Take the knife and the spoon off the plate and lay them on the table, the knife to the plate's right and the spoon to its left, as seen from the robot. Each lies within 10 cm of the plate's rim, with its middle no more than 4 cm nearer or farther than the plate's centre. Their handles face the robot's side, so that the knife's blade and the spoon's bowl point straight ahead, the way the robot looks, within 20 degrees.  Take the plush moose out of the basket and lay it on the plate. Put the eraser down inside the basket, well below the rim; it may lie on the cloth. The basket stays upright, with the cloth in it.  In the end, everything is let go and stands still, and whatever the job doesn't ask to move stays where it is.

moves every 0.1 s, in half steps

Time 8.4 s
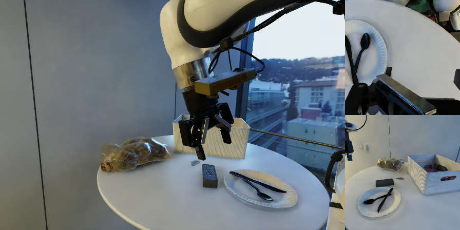C509 R527538349533594499420527447088e609462293

R510504506503512501500
R518508513508524503500
R543520532519558506491
R563528551528586511491
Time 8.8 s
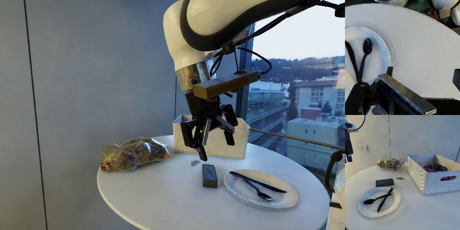C509 R530540351532595498413529461082e610464290

R584538566533610513486
R595542569535624516493
R599546569535632516488
R598546568533634517494
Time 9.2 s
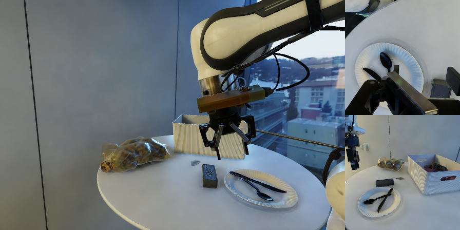C509 R544545361527596497406527523067e610469279

R596546568533636517488
R594546567530638516493
R594546567526640516487
R595546569523640515493
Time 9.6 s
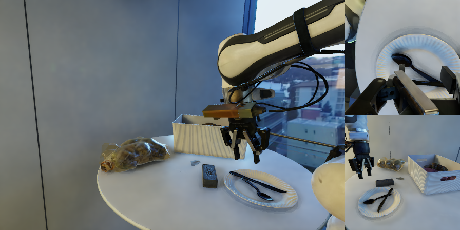C509 R557551370519598497435515575056e604475269

R596548573521640514488
R598550576518638513493
R591558571513638513486
R584562566512640514491
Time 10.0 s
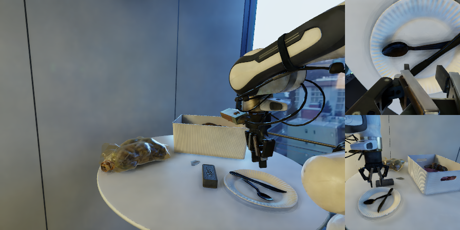C509 R571558380511599497498503600043e590476266

R560564549506628513488
R540562536504618512495
R518552522500588509494
R504540516499564507500
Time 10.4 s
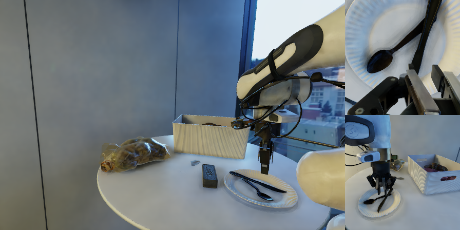C509 R580567385503600496557501582030e578474271

R496524511500538504500
R495514509499522503500
R495508509499512503500
R496506511499508503500
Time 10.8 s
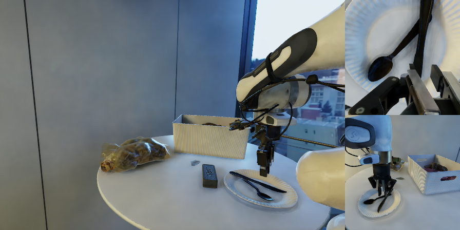C509 R580569385503600496566502575029e577473272

R496506511499506503500
R498506510499506503500
R497504508
R499502507
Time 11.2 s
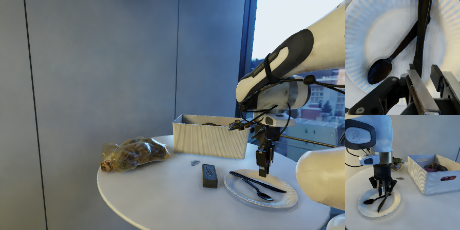C509 R580570386502600496567502574029e576473273

R498500505
R497496504
R496494502
R498494501
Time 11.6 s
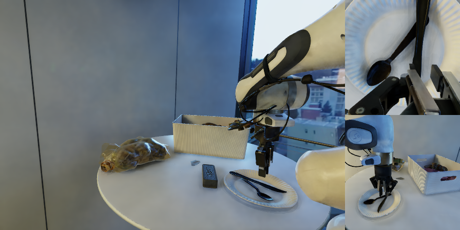C509 R580570387501600495568503573029e576472274

hold
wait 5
R495516498503500501500
R488534499505498502500
R488552499
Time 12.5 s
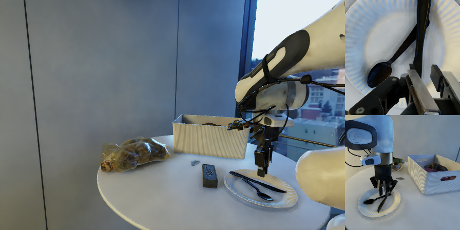C509 R579571387501600496568503573029e576472275

R493566499
R496566500
R497560499
R496542502
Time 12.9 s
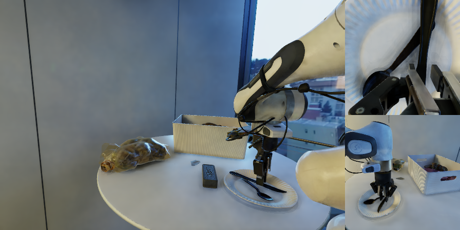C509 R579579387501600496568502573029e576470277

R496528502
R495516503503498501471
R495512503504498500471
R495510503504498500475
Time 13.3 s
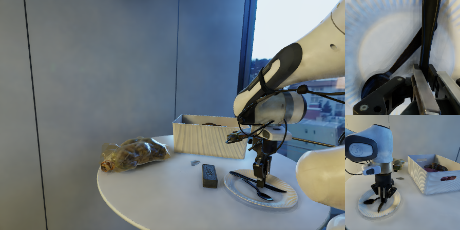C509 R579580387501600496568502573016e576469278

R496510502504498500484
R498502501503498501485
R499496498503498501485
R501478497e488516481
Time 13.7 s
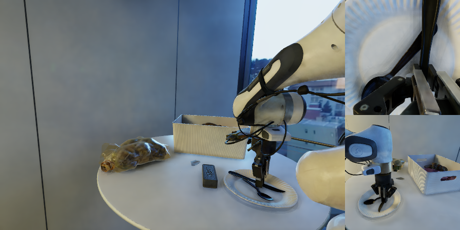C509 R578581387501600497567501574016e577470278

R501460497e486522471
R503452496
R504448496
R506458495
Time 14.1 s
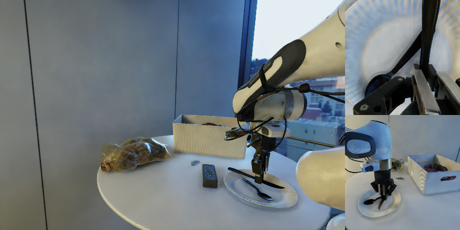C509 R577577388501600499567500574016e576471275

R509470496
R511478495
R511482495
R510484493
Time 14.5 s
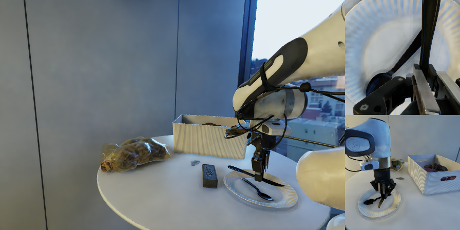C509 R577576388501600500567499574016e576473274

R510484493
R509486496
R508488498
R506494499
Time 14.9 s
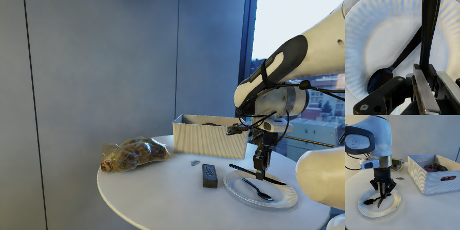C509 R578574387500600498567501574016e575473273

R504498498
hold
hold
hold
R507500505499484498490
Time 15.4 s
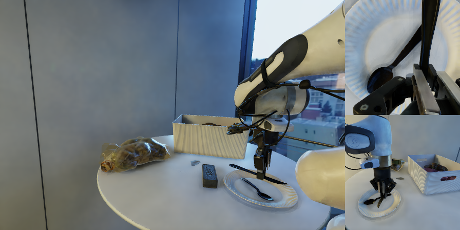C509 R578573387500600498567501575016e575473273

R510500511499466498490
R519496524500430500490
R525494537500400504490
R526496548500378504490
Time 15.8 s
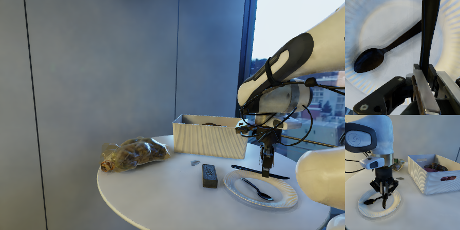C509 R583571389502600499537501593016e577472275

R525498555501366506490
R524502557500360504490
R523502560500358504490
R521502561500358504490
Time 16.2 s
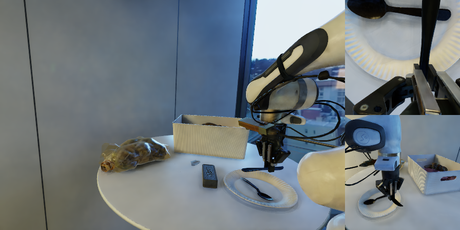C509 R590570395501600499468501595016e586466281

R521502561500356504490
R522500563501356502490
R522500563503356501490
R524500566503356501490
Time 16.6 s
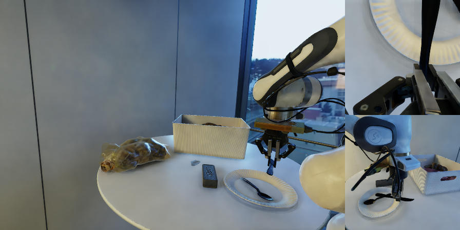C509 R596568402500600499413501550016e594463288

R525500568503356501490
R519506562503356501490
R513514558504354500490
R500532545504360498490
